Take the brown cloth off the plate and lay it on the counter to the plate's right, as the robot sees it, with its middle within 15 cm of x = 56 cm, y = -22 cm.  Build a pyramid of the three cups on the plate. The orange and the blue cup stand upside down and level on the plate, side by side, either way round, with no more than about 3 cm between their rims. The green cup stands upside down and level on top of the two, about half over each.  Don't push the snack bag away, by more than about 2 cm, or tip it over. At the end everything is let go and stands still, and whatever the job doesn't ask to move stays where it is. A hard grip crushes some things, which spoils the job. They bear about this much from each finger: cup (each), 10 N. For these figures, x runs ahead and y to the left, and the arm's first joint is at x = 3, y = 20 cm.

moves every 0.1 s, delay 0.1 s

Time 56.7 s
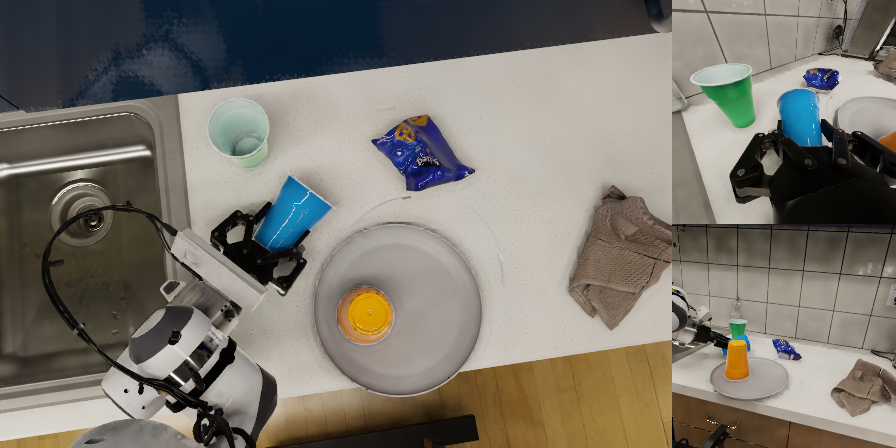C579 R481715294554539574581500441069e470589189

R507523508496500503500
R508522507496500503500
R509522506496500503500
R508517505496501503500
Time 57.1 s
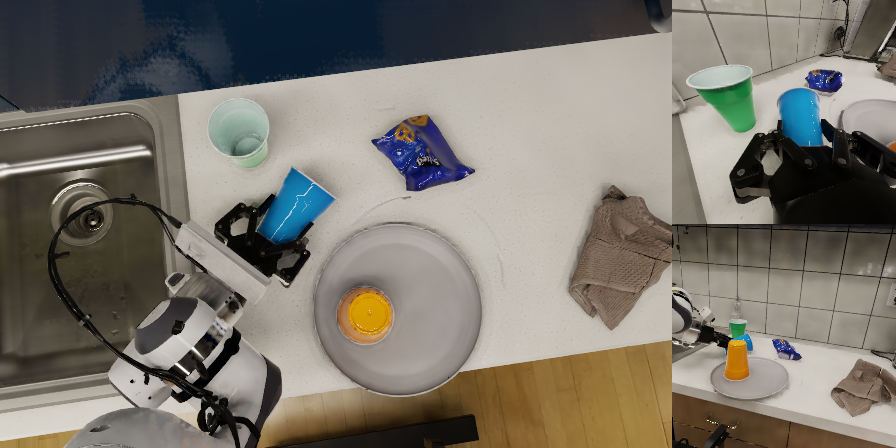C579 R482716297554538575581500441069e470591191

R508513504495501503500
R507503502495501503500
R506494501495500503500
R504484499495500503500
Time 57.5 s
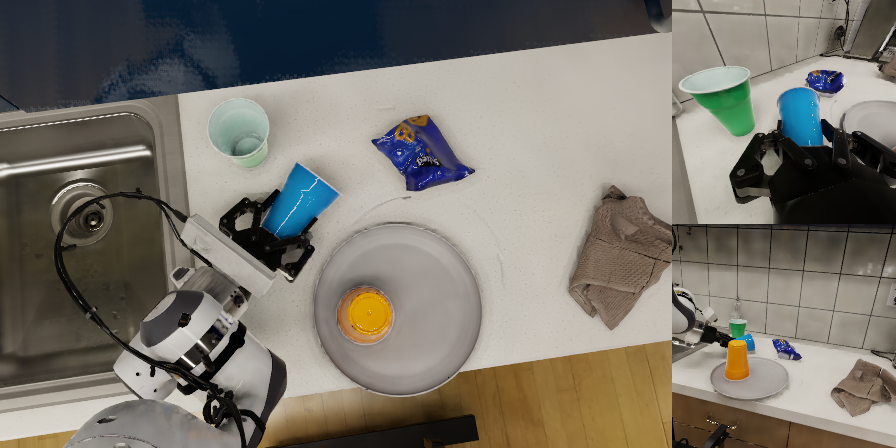C579 R484716299555538575581501441069e471591191

R501475497495500502500
R501478496495500502500
R502484493495500502500
R504492491494500501500
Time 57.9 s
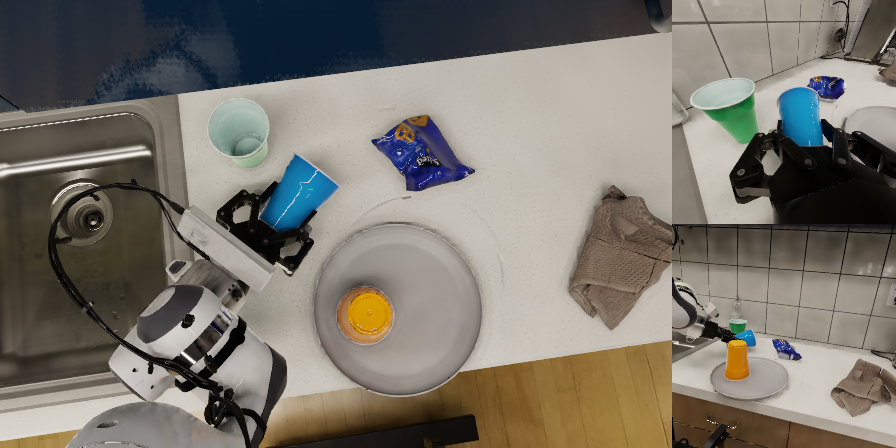C579 R483711301554538575581502441069e472588191

R505498490494500501500
R505500491494500501500
R504500492495500501500
R504498493496500501500
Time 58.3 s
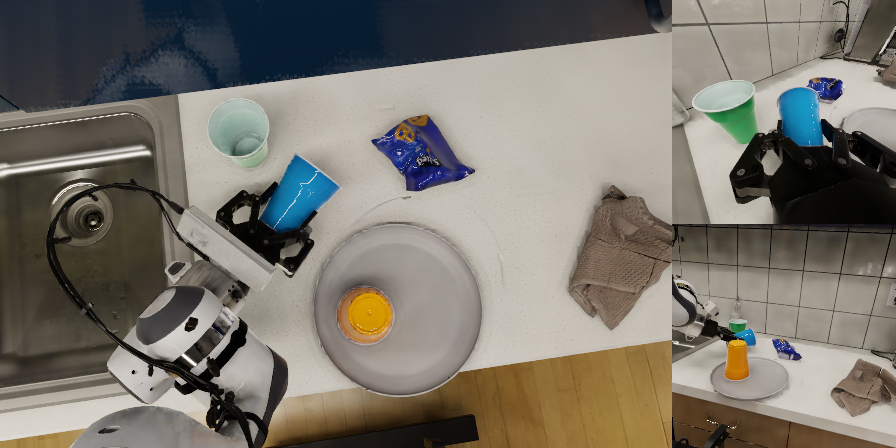C579 R484710300554539575581501441069e474587190

R502498495497500501500
R500499496
R499500498
R499501499
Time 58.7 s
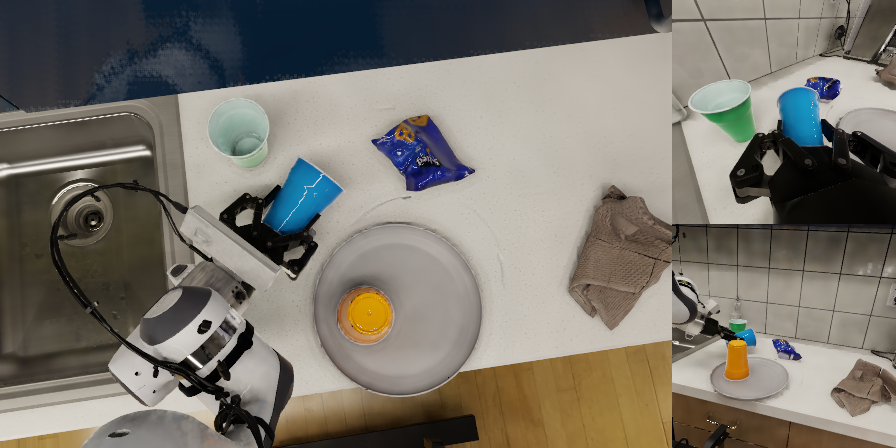C579 R485709298553542573581500441069e475585189

R499502500
R500502501
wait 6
R500495502499501501500
R500489502497501502500
R500474502493500505500
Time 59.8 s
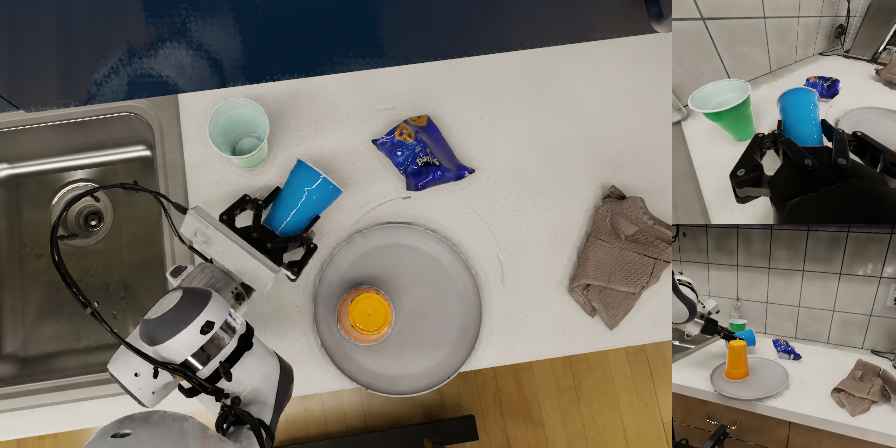C579 R485709298553543573581500441069e477583189

R499459502489500509500
R504444495483501514500
R510435487479503517500
R518434472477506520500
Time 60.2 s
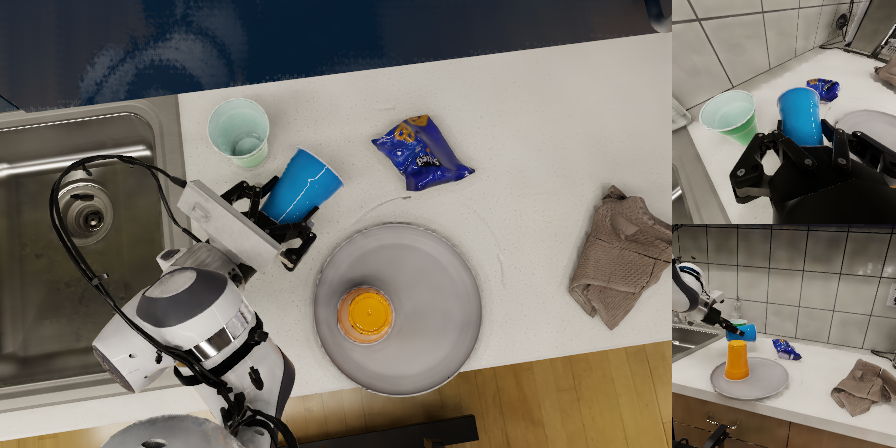C579 R485700300551555566579500439069e484577187

R523437461477509521500
R526445450478511522500
R527452445478512522500
R530460443479514523500
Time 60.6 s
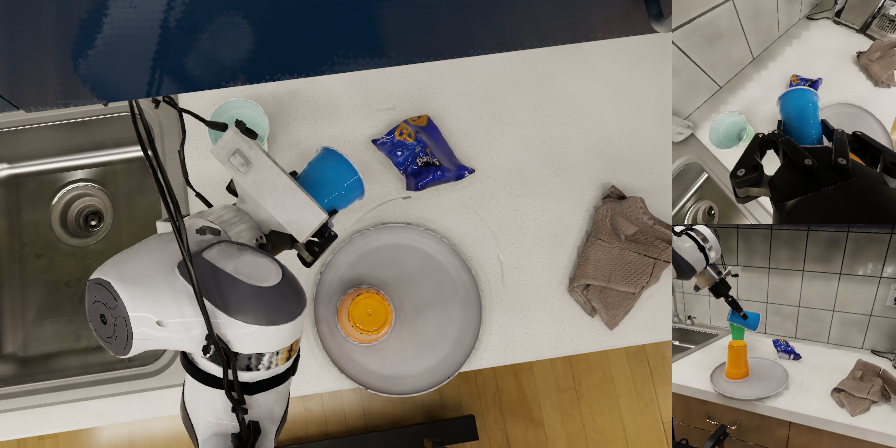C579 R492682293543578545571501429069e501564176

R533465442479516524500
R535474445479518526500
R536480448479520529500
R538486454481522531500
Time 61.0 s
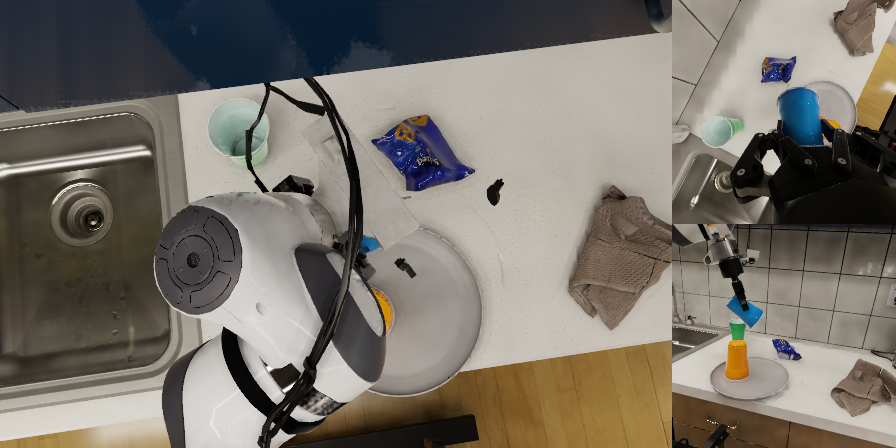C579 R502672279526595519556501417069e514557165

R540489459483524532500
R540492464486525533500
R540493467488526534500
R539493470491526534500
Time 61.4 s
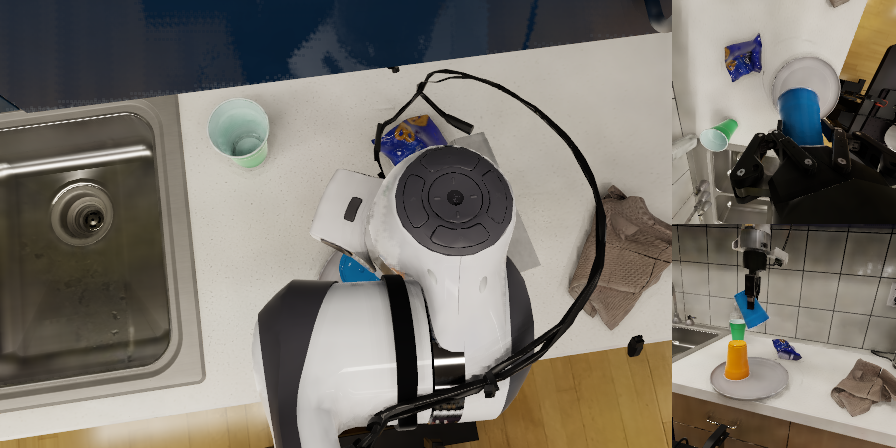C579 R516669269495600500532502405069e521556159

R540493473493526533500
R537493478495523530500
R534494482497521527500
R527500489498516520500
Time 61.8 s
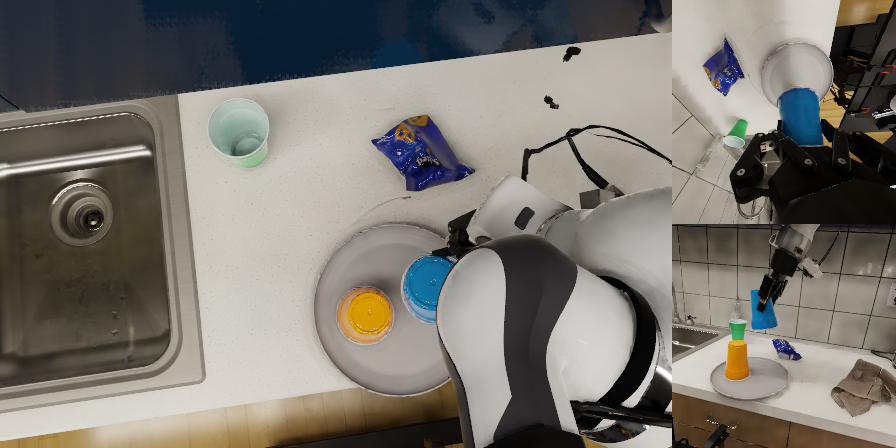C579 R530667262462593500504502400069e526556158

R521508495499512514500
R516529501498508509500
R514548504498506506500
R510560503497503504500
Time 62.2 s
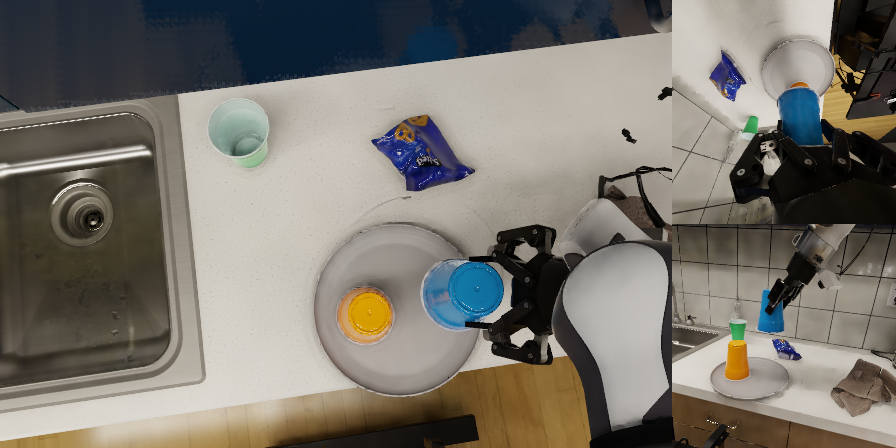C579 R537669261448585508490503401069e528556160

R508566502497502502500
R505565502
R502563501498500500500
R497558500
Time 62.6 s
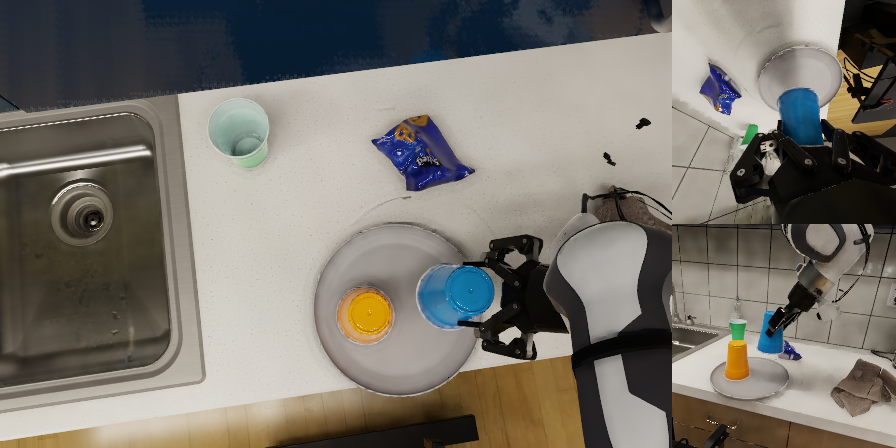C579 R538686262445583508488501401069e525560173

R494556500
R494544499
R495534499
R498520499
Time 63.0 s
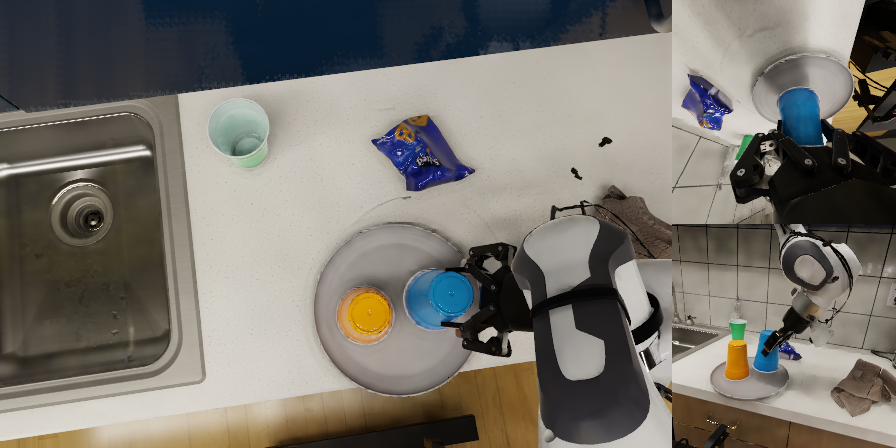C579 R535701261445583506489500401069e522565184

R501509500
R503503501
R503501501
R503501501
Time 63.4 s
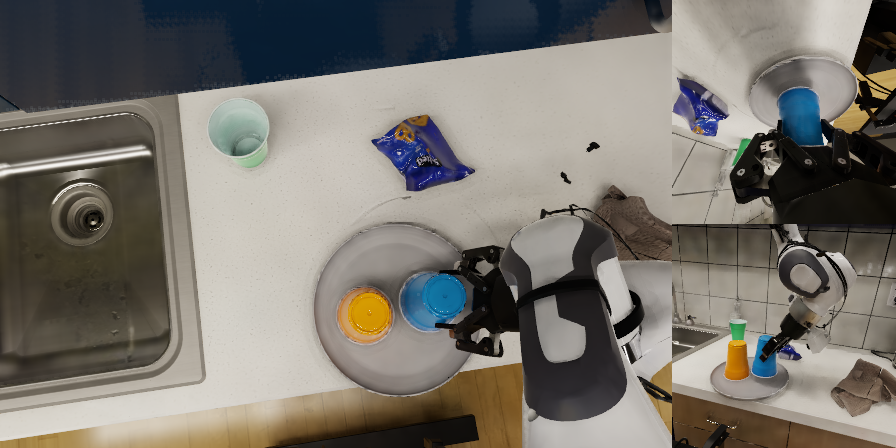C579 R534704261445583506489500401069e522567187

R502501501
R502501501
hold
hold
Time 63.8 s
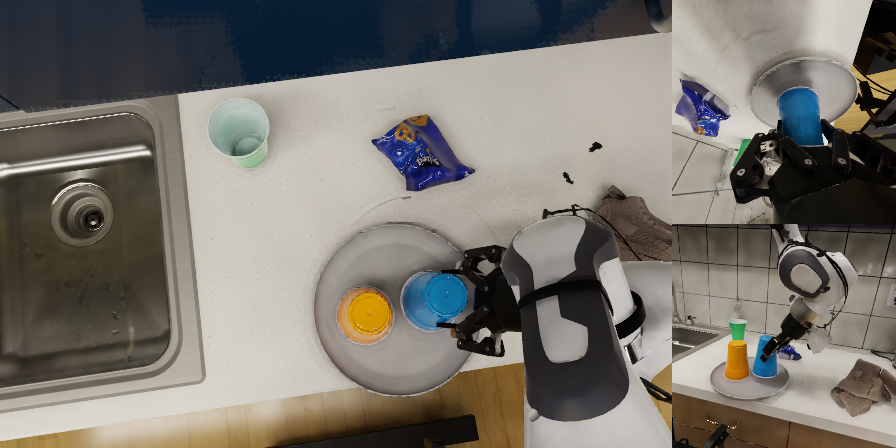C579 R535704261445583506488500401069e522567187

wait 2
R502506500
R504511500
R504516499
R504520500
R503518501
R502515502
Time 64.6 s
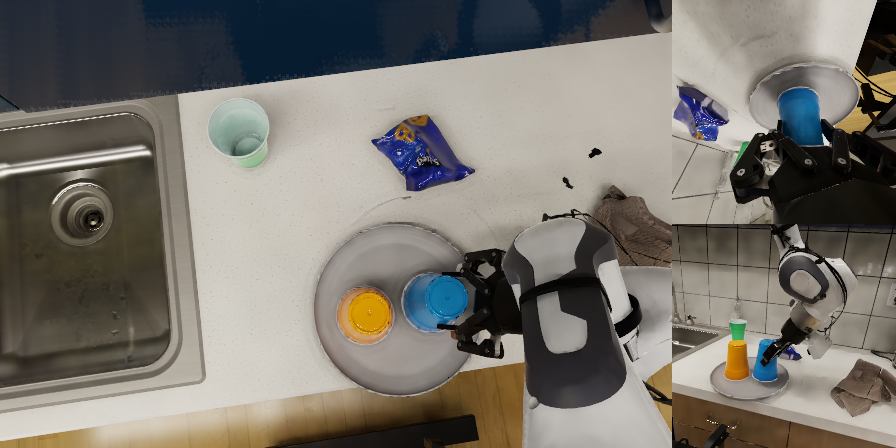C579 R536708261445583507488500401069e522568189

R502510503
R502505503
R502503503
R502501503
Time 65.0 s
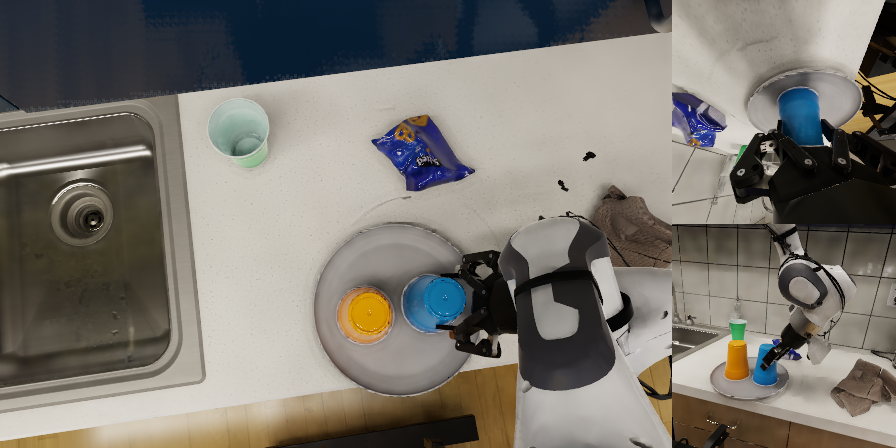C579 R536711261445583506488500401069e522570191

R501501502e506500499
R501502502e506499499
R501501501500500499518
R502500499500500499518
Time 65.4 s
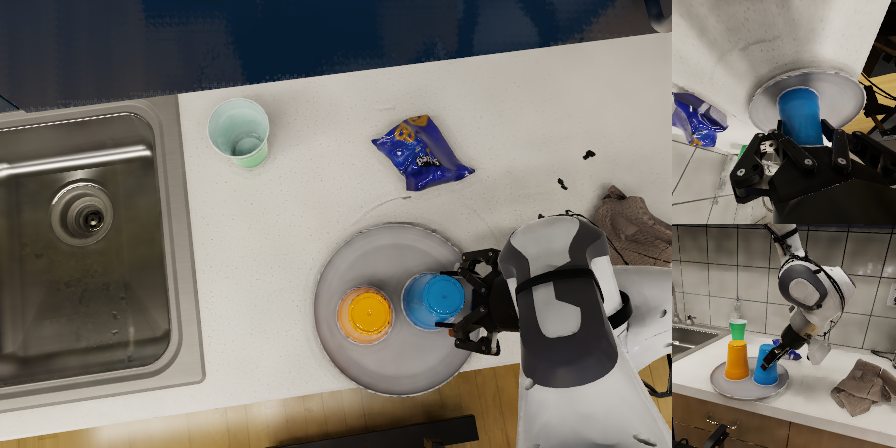C579 R536712261445583507488500401070e523570192

R502499498499499499516
R500498497499499499507
R506492497
R511485497
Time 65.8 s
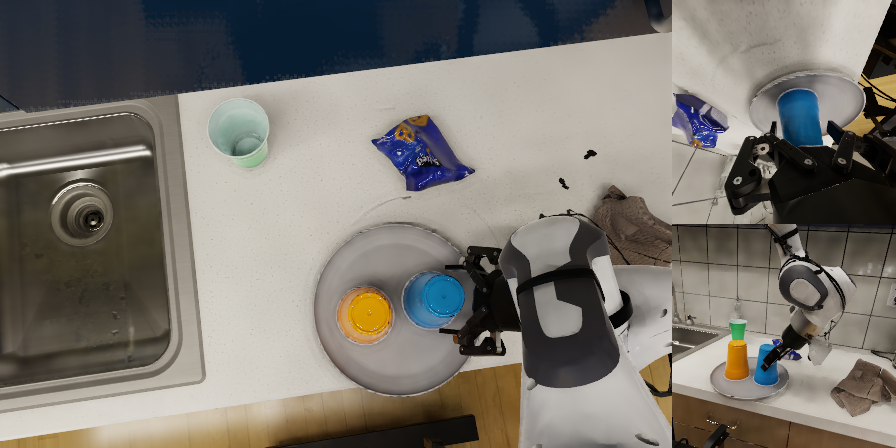C579 R537712261446584507488500401087e523570191

R520467497
R527451496
R521441495
R513438495500502503500e512476457
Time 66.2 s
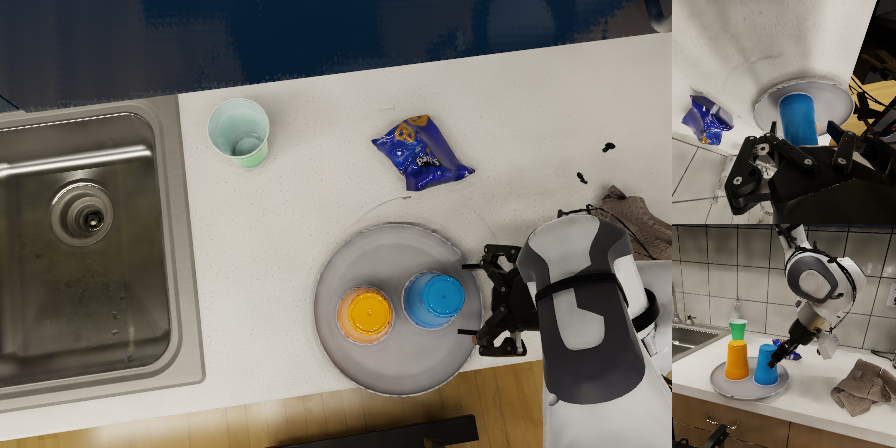C579 R544706261448585506490501400087e525568188

R491447495499499497500
R473457496498496490500
R453472498497492482500
R440484500498490476500
